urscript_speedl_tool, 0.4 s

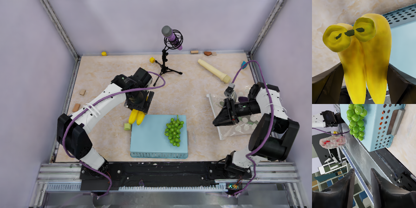R 244 782 338, -88 48 3, 48 88 5, 25. L -104 801 414, 11 96 26, 94 -2 -33, 65. Camera 964, -3 87 48, 100 3 0

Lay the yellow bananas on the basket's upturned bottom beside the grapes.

speedl(in_tool([-0.001, 0.000, -0.001, 0.00, 0.00, 0.00]), a=5) # right
rq_move(184) # right
speedl(in_tool([-0.118, 0.096, 0.029, 0.03, -0.04, -0.09]), a=5) # left
rq_move(185) # left
